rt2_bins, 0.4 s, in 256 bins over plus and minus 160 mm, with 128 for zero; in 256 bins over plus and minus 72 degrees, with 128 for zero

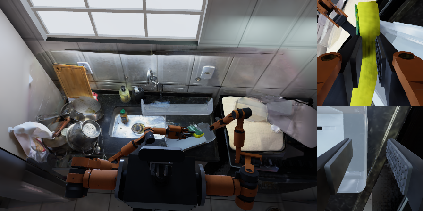R 456 -363 222, 20 12 -97, 39 -92 -4, 39. L 384 -203 275, 14 -91 -38, -63 21 -75, 13. Camera -169 -3 1473, 54 3 -84, 5 -100 0

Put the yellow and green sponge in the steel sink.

0 128 128 128 128 128 128 114 149 200 145 147 141 135 222
